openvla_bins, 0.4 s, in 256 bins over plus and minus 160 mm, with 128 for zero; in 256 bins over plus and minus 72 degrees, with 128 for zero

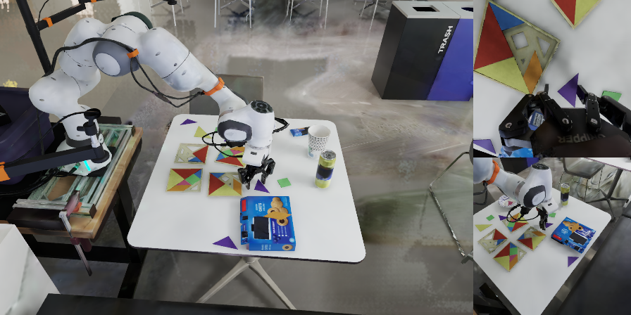R 69 99 1272, -2 74 67, 90 -28 34, 61. Camera 920, 0 -76 -65

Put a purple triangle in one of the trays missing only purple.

128 127 128 128 128 128 175
